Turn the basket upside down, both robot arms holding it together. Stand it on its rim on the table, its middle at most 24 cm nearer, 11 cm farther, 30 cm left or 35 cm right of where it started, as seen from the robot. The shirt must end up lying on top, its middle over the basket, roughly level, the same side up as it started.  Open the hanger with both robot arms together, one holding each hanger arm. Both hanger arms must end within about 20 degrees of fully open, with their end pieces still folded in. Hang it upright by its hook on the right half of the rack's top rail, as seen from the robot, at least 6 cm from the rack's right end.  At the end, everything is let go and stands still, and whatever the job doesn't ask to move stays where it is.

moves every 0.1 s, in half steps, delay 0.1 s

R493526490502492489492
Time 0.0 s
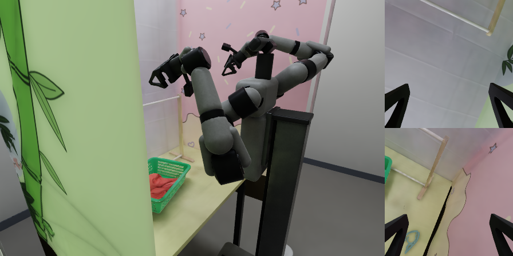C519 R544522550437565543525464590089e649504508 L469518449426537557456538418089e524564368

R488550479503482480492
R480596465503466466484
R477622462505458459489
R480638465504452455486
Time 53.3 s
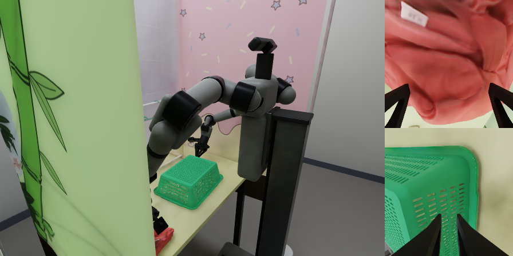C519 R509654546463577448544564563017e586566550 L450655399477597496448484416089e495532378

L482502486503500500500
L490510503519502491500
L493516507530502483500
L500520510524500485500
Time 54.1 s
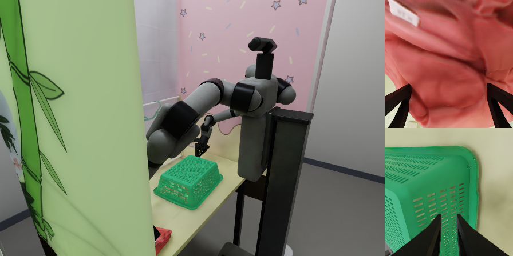C519 R509654546463577448544564563017e586566550 L447658397486598513447504416082e494538379

L503506510502500499487
L504506512502500499487
L503504510
L503504510
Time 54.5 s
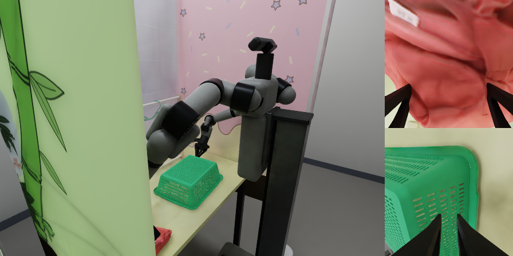C519 R509654546463577448544564563017e586566550 L447658397487598513447504415082e494538379

L501504509
L503504508
L502502503
hold
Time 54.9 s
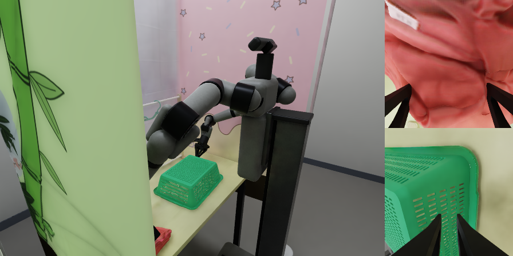C519 R509654546463577448544564563017e586566550 L446659398486598513447504415082e494538379

hold
L501482502
L501464502
L500418497
L487374485
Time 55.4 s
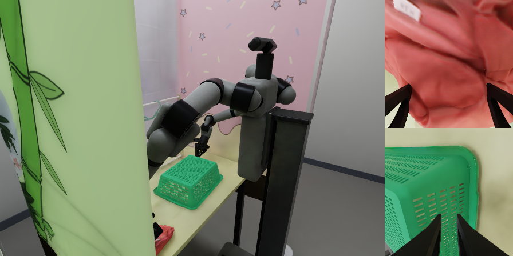C519 R509654546463577448544564563017e586566550 L451655401490598516446508416082e495532379

L475344479495498506490
L474340482496498508490
L489346495496498505490
L501352509
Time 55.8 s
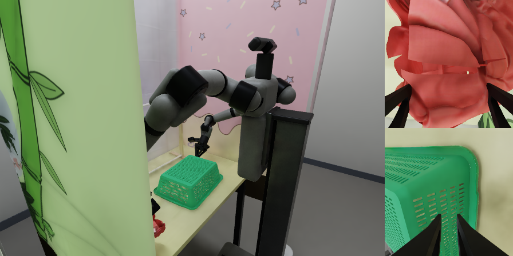C519 R509654546463577448544564563017e586566550 L448627400488598514447505416082e501513378

L520388555
L533424587496498505490e530438510
L549464615e511468509
L557490612494500502490
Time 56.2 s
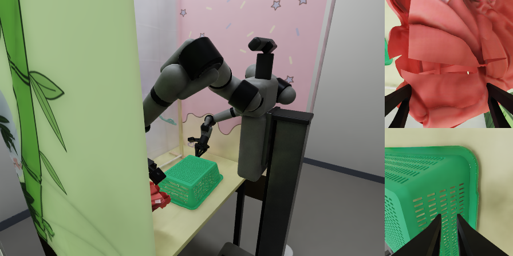C519 R509654546463577448544564563017e586566550 L455610420486598515446505416082e506502378

L558500604494498502490
L551492618495500504490
L550488630
L546490628
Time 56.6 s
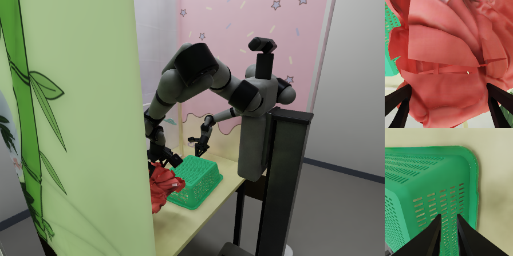C519 R509654546463577448544564563017e586566550 L467611441486599510447501415082e502508378

L551494628498500504490
L549492632
L553494634501500504490
L555494633
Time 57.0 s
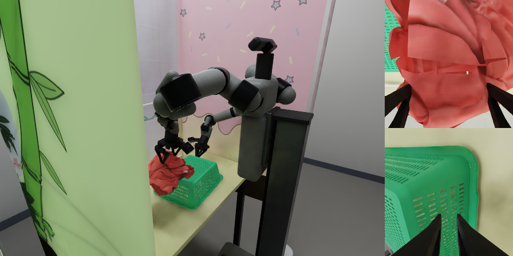C519 R509654546463577448544564563017e586566550 L477611466483598507447497415082e492527383

L559494635500500500490
L559496633499500498490
L552500630498500501490e469592617
L552496633501500504490e477568628
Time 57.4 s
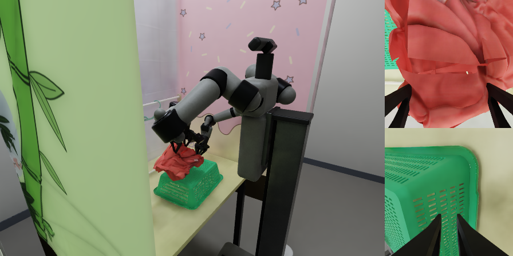C519 R509654546463577448544564563017e586566550 L490612492485599506446496416082e485550399

L531530586502500506490
L512564543
L510578493
L522564479e502498496
